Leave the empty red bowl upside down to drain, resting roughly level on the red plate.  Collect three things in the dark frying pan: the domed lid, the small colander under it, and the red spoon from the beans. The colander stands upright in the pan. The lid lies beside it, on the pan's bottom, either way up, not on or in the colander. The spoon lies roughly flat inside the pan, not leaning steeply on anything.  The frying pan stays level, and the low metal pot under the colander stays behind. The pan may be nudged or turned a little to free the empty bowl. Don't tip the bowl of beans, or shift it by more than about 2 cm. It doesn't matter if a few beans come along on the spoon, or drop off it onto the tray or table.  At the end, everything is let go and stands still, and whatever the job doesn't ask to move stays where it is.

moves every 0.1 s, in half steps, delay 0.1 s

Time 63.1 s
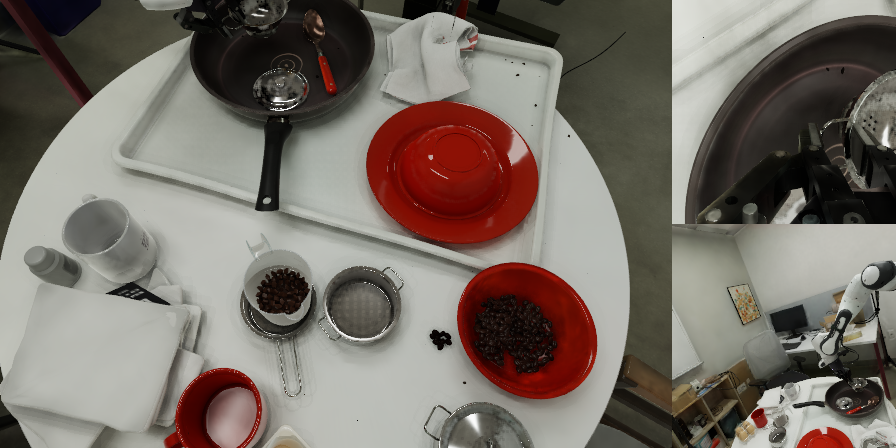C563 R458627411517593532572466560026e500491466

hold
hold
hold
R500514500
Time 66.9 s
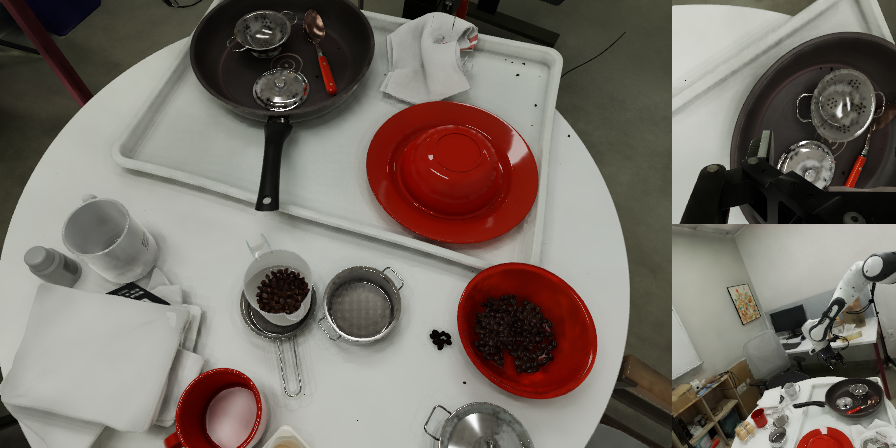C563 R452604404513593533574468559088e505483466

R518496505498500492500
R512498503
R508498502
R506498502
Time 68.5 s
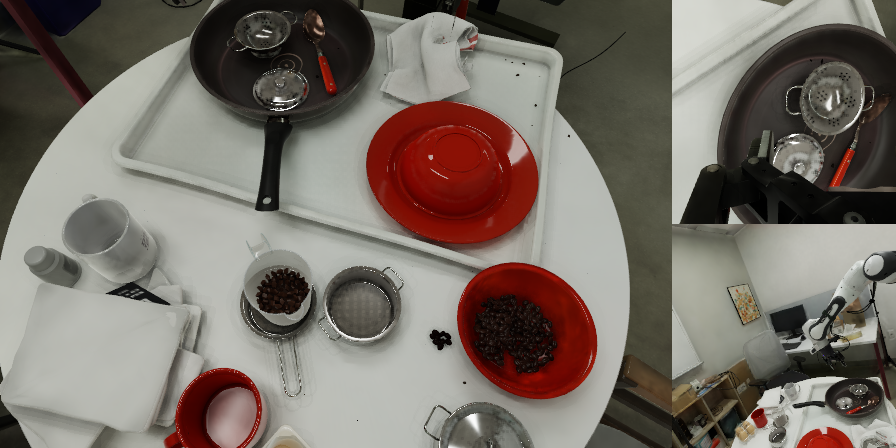C563 R454603404517593532572466560088e505483467

hold
hold
hold
hold
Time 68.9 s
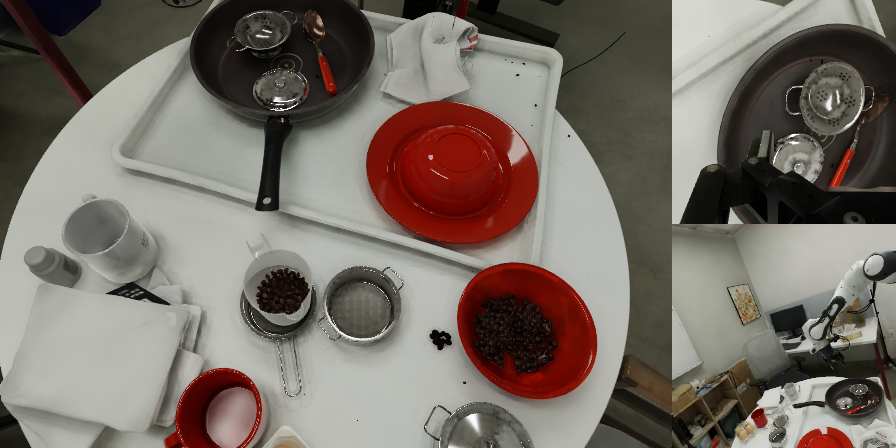C563 R454603404517593532572466560088e505483467

done
